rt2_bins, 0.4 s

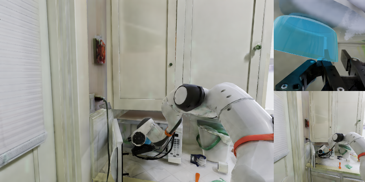R 853 -149 100, 80 -46 -38, 41 89 -22, 27. Camera -64 418 568, 85 -52 -11, -52 -85 1

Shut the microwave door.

0 127 129 129 128 128 128 178
